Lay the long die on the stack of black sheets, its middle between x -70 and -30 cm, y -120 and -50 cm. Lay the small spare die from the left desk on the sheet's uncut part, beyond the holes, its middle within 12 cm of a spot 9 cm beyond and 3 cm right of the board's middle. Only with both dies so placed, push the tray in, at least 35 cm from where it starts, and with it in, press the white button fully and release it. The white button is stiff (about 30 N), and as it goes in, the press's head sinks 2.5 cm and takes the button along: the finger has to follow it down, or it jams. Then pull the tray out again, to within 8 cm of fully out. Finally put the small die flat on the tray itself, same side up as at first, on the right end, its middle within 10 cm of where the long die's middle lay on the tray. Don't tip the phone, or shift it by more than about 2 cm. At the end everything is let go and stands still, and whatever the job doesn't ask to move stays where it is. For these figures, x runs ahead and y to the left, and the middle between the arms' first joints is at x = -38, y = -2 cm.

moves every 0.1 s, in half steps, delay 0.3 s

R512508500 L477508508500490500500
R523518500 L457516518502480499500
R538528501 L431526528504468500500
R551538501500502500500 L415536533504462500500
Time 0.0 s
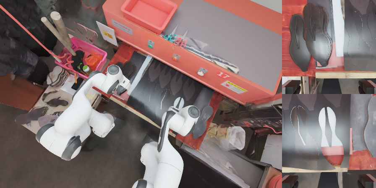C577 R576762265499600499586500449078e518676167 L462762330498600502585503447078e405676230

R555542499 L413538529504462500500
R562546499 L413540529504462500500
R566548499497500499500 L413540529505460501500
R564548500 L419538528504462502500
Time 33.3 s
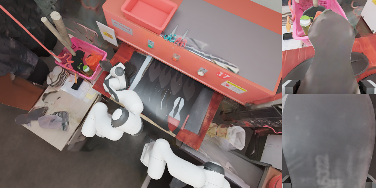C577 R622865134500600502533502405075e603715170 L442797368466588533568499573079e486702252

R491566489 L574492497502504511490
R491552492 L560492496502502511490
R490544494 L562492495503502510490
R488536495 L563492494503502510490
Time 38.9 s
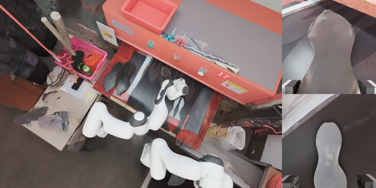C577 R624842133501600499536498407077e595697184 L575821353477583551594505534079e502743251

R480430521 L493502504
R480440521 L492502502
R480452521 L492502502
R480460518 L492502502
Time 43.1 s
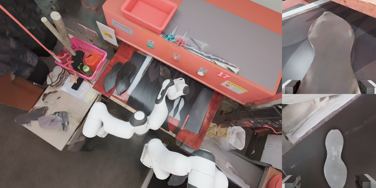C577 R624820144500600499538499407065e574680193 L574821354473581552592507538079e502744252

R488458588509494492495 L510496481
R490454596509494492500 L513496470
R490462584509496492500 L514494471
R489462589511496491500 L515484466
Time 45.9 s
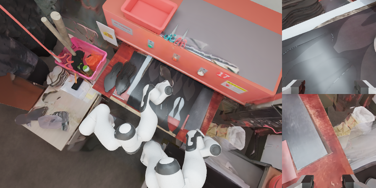C577 R630791224519597514561500421035e538670186 L536806335477591534585501553063e486711229

R488476583510494497500 L476500422491484484489
R488476592511494496500 L475502413491482484500
R488482576510496497500 L484500428492484486505
R487484579508496498492 L485500426492484486489
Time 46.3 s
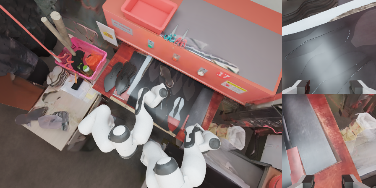C577 R630787237521596518565500424035e538669187 L528807324480594528581500558048e478704224

R488486580507494496492 L486500423492482486489
R490484591509494495500 L483502415491482484500
R493490576507496496505 L491500429493484488505e450454501
R492492578508496498496 L489500425492484486490e446454503
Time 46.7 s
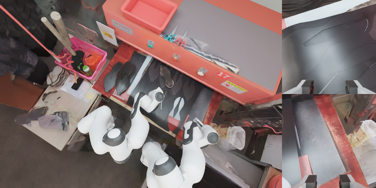C577 R629784247523595522568501427026e539669188 L523809314482596523577499563040e472700220

R492492583508494498500 L487502422490482487490
R491490593507494496500 L484502412489480485500
R493494576505494497500 L490500427490484487500
R492494578507494496500 L490500423492484486489
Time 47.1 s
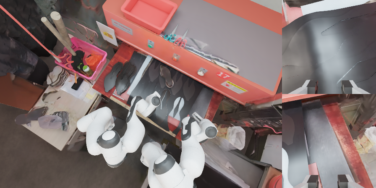C577 R628781261525593527571501430020e541669191 L518810302485597518572498570028e464695217

R491494581507494496500 L488502419490482487489
R491492593509494495500 L484502412489482485500e436458514
R493494576507494496500 L490502427490484487500e449462515
R492494578507494496493 L490502423490484487490
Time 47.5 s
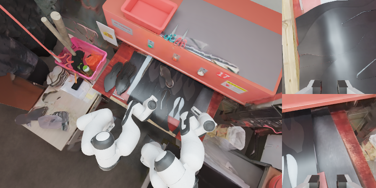C577 R626779271527591531574501433022e542669195 L514812293488598513567498574018e457692216

R493494580507494496493 L490502418489482485490
R492492590508492493500 L487504408489480485500
R493494576506494494500 L493502423491484489500
R494496577506492494496 L494512430491486489500
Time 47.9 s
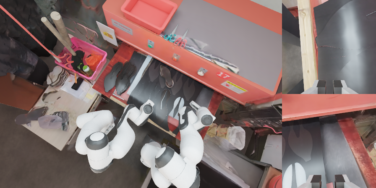C577 R625777285528589536577502436010e544670201 L509813281492599508561499579006e448688215

R494494582508492493500 L497520435491486489500
R493492592509490492500 L497530430491484489500
R494494575506492494500 L502526439492488491500e506478538
R495494576505490493500 L509532451494490494491e526488533
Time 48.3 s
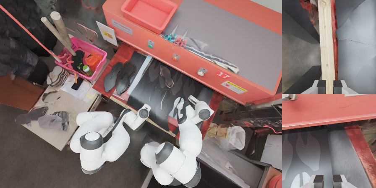C577 R623775296530586541579502438008e546671208 L505816271496600504555499583010e442685215

R497494580507490492500 L516540463494492494491
R494490591508490491500 L521550472494492494500
R495492576507490492500 L527540478494496494500
R496494578505490493496 L534536483495500496500
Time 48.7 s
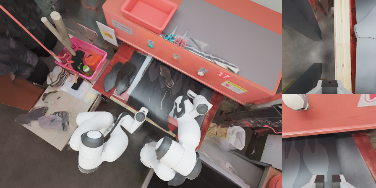C577 R621773308531584545581502441010e547672214 L501821264498600503552499586000e443685217

R498494573505492493500 L539532487
R499492570505492493500 L538532490
R500492564505492493506 L537532492
R500492553506494494506 L537528492
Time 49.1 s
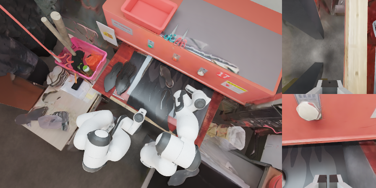C577 R620772320531581550583502445000e548674220 L499827262498600500549501587000e448687217

R502494543504494495500 L537522492
R504494535503494494500 L537514492
R506494527501496495500 L536510491
R507494524501496495500 L537508488
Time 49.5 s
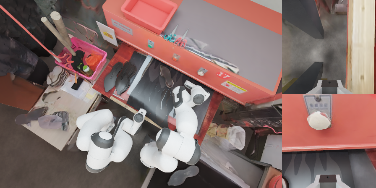C577 R618771329531579553585501447000e548676225 L499831263499600501549500587000e451689215

R506494522501496495500 L536508486
R501494522501496495500 L534508487
R500494523501496495500 L529508490
R499494519502496496500 L520506495
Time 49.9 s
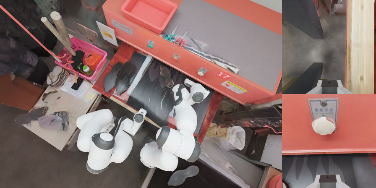C577 R619771332532578554585501448000e549677227 L500831263499600501550499587000e452690214

R500496512 L510504497
R503496505
R505496501
R509496499
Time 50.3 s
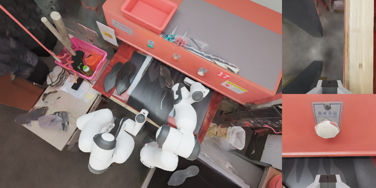C577 R618770335532577555586501449000e549678229 L504832262500600500550500586000e454692213

R509496499
R507496500
hold
hold
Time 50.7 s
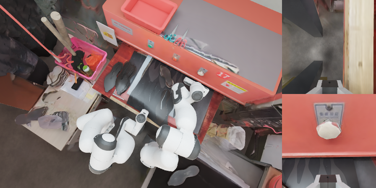C577 R618770335532577555586501449000e549678229 L504832262500600500550500586000e454692213

hold
hold
hold
hold
